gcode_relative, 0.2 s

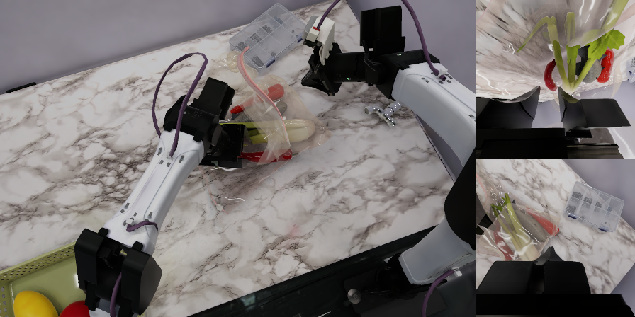R 472 -286 134, 59 56 -58, 70 -71 4, 0. L 377 -98 65, 5 -29 -95, 89 -41 17, 43. Camera 143 -10 743, 31 -10 -95, -33 -94 -1

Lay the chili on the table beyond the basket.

T1 G91 G1 X0.0 Y0.6 Z0.0
T2 G91 G1 X-0.5 Y-3.1 Z-8.2 A0.0 B0.0 C0.0 S42.7
